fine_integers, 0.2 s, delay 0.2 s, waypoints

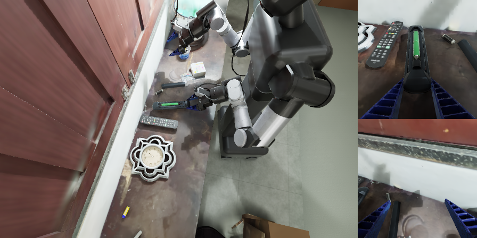R 446 -212 215, 83 14 -54, 15 -99 -2, 103. L 337 62 62, 87 1 -49, 1 -100 -2, 49. Camera 381 541 964, 1 -39 -92, -100 -1 0
44554,-21150,21538,-26764,-1843,-14566,10340,33739,6230,6234,-26995,42,-15719,4859

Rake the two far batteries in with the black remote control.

44554,-21150,21538,-26764,-1843,-14566,10340,34310,16020,11113,-27515,-1077,-14517,3708
